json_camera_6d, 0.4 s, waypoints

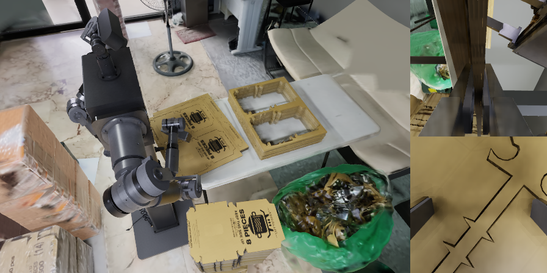R -135 7 1481, 18 21 96, 92 32 -24, 80. L -249 73 1450, 100 -6 6, 1 -60 -80, 4. Camera 1238, 0 -60 -80
{"right": {"position": [-0.135, 0.007, 1.481], "rotation": [0.362, -0.923, 0.134, 0.915, 0.324, -0.239], "gripper": 0.080}, "left": {"position": [-0.249, 0.073, 1.450], "rotation": [-0.085, -0.796, 0.599, 0.010, -0.602, -0.798], "gripper": 0.004}}

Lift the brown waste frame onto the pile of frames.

{"right": {"position": [-0.135, 0.008, 1.482], "rotation": [0.360, -0.923, 0.138, 0.916, 0.321, -0.241], "gripper": 0.080}, "left": {"position": [-0.249, 0.065, 1.441], "rotation": [-0.088, -0.793, 0.603, 0.006, -0.606, -0.795], "gripper": 0.000}}
